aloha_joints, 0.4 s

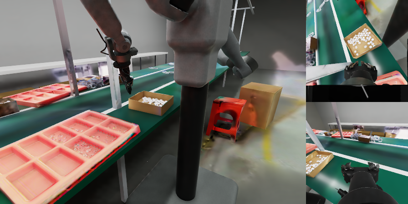R joints 84 -75 -86 116 4 -30 -78, 297 -453 160, 76 30 -58, 36 -93 -1, 89. L joints 118 37 -55 -133 -29 24 15, 306 130 126, 18 -37 -91, -88 35 -32, 15. Camera -252 745 379, 51 -78 -36, -84 -55 -1
[2.058, 0.647, -0.958, -2.322, -0.511, 0.411, 0.269, 0.16, 1.462, -1.302, -1.501, 2.031, 0.062, -0.527, -1.368, 1.00]

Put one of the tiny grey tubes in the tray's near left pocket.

[2.122, 0.969, -1.085, -2.219, -0.520, 0.387, 0.374, 0.16, 1.462, -1.302, -1.501, 2.031, 0.062, -0.527, -1.368, 1.00]
